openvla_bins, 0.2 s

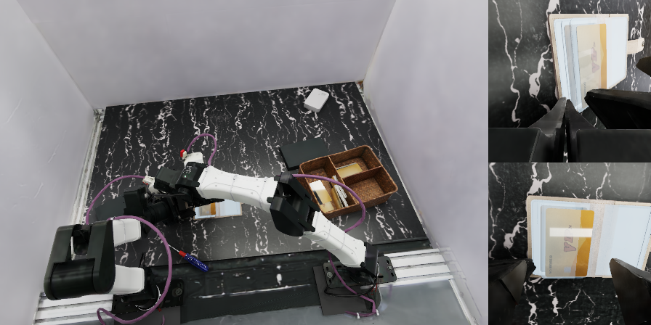R -128 116 915, 1 4 100, 97 -22 0, 87. L -176 162 937, 63 -19 75, 66 -39 -65, 0. Camera 891, -2 -54 -84

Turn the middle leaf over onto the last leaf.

128 127 128 128 128 128 248 128 128 128 128 128 128 0
